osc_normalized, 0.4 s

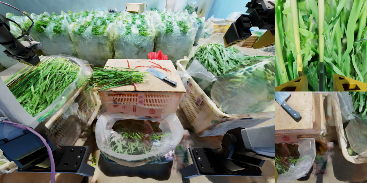R 270 -346 695, 47 1 -88, -1 -100 -2, 93. L 385 567 550, 27 12 -96, -11 -98 -16, 22. Camera -78 6 801, 72 0 -69, 1 -100 1

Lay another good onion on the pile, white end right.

[0.000, 0.000, 0.000, 0.000, 0.000, 0.000, -1.00, 0.000, 0.001, -0.003, -0.002, -0.004, -0.009, 0.52]
